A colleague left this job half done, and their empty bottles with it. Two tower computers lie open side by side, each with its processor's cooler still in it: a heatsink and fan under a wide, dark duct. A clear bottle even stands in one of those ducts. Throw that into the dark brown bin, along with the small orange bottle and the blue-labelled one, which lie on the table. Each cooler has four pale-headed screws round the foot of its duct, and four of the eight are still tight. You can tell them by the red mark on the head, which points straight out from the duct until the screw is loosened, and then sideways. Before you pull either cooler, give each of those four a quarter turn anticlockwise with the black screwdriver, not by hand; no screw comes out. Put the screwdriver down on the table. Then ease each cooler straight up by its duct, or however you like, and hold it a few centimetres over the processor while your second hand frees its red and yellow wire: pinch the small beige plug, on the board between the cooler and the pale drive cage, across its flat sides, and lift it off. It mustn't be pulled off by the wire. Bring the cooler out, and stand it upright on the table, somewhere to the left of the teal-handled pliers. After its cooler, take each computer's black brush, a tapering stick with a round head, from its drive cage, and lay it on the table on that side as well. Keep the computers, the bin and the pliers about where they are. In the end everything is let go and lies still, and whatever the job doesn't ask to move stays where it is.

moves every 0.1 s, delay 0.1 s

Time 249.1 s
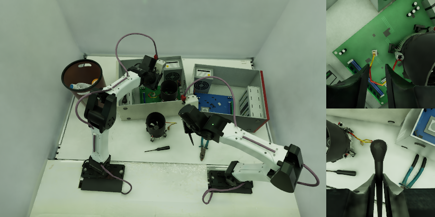C562 R523710338481576562596502528012 L485725406532581550587497451025

R497536499504504499490 L490519504501497503500
R498546496503503498490 L490522502500497503500
R501538496503503497490 L489519502500497503500
R501534498504503499490 L489516502500497503500
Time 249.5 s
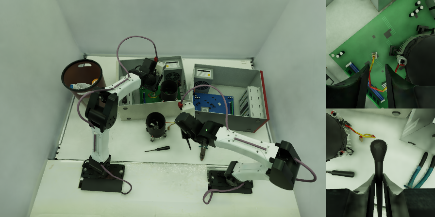C562 R522721336482577561596501528012 L485729407532580550587497451025

R500529501505503500490 L489514502500497503500
R502532501505503500490 L489512502500497503500
R503528500504503499490 L489512502500497503500
R502523501505503499490 L488511500499497503500
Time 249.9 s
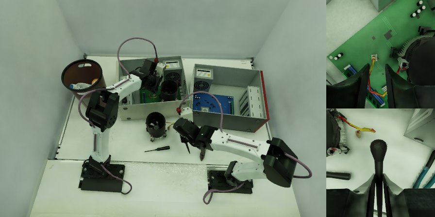C562 R522730335482578560596500528012 L485731407532580551587497451025

R502518502505503500490 L488510500499497503500
R503518502505503499490 L488509500499497503500
R506518501504503499490 L489509500499497503500
R506516501504503499490 L489509499499497503500
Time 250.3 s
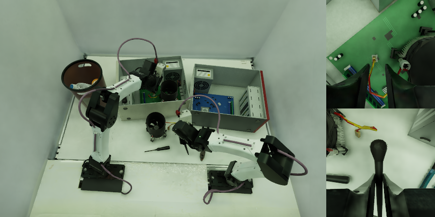C562 R521735335482577561596501528012 L485731407532580551587497451025

R506513501504503498490 L490508499499497503500
R506513501504503498490 L492505500499498503500
R507514500503503498490 L496502501
R508515499503503498490
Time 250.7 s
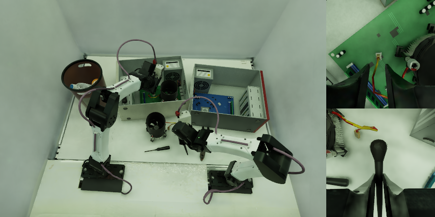C562 R520737336481577562596501528012 L483734407529581551588498453025

R509513499503503498490
R508510499503503498490 L501497500
R508508499503503498490 L501497500
R509507499503503497490 L501497500
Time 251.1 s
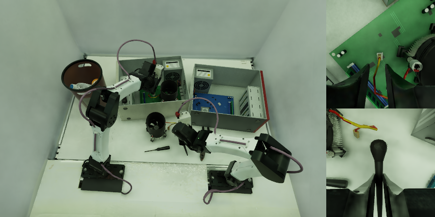C562 R520739336481576562596502527012 L482734407528581551588499453025

R509508499503503497490 L501497500
R509508499503503497490 L501497500
R508507499502502497490 L501497501
R505504500 L502497501
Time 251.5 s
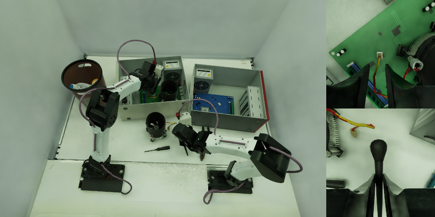C562 R521740335483576563596500526012 L482734407528582550588499453025

R502500501 L502497502
L502497501
hold
hold
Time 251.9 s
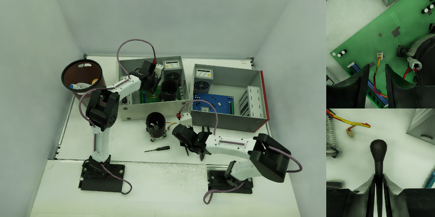C562 R522740336484575564597499525012 L482734407528581551588499453025

hold
R500503499
R500505499
R500510499
R499511499
R499511500
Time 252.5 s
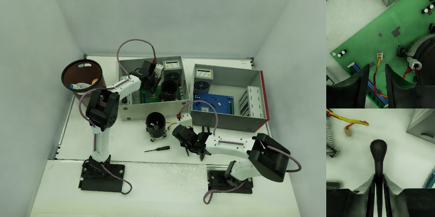C562 R523742335485575564597498525012 L482734407528581551588499453025

R498506501
R497505501
R497506501
R498508501
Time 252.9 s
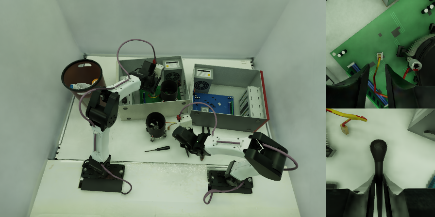C562 R523745335485575564597498525012 L482734407528581551588499453025

R498507501
R497505501
R497502501
R498501501
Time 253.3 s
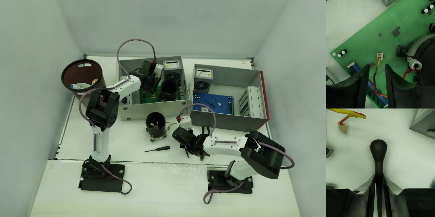C562 R523747335485576564597498525012 L482734407528581551588499453025

hold
hold
hold
R499501500500500500523
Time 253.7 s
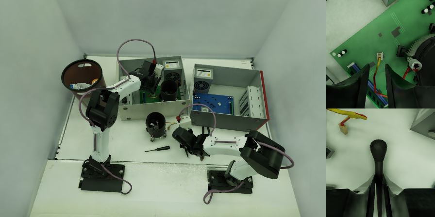C562 R523747335485575564597499525012 L482734407528581551588499453025

R499501500500500500523
R500500500500500500521
hold
hold
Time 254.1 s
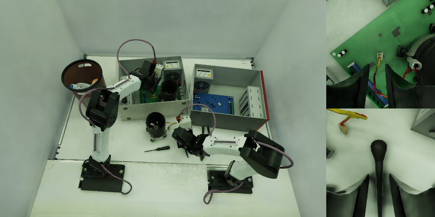C562 R522747335485575564597498525034 L482734407528581551588499453025

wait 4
R500493500
R500488500
R500473500
R499459500
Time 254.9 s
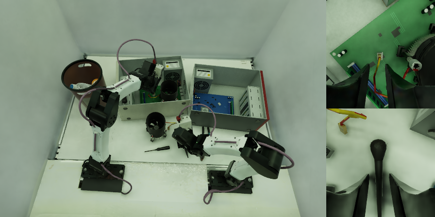C562 R523747335485575564597498525034 L482734407528581551588499453025

R496444503500498501500
R495437504
R495441508499491499500
R496447512497486497500
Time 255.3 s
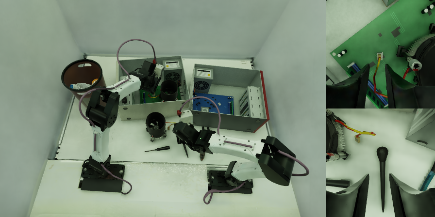C562 R520731337481573566597502526034 L482734407528581551588499453025

R494455518496478496500
R491459522497473497500
R486462523498468498492
R483466523498465499492
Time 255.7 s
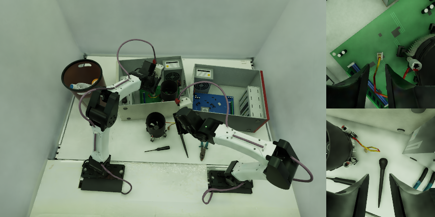C562 R519716344472573563592502539033 L482734407528581551588499453025

R481468523498463500493
R481469523499463501500
R481469522500462503500
R480469521501462504500
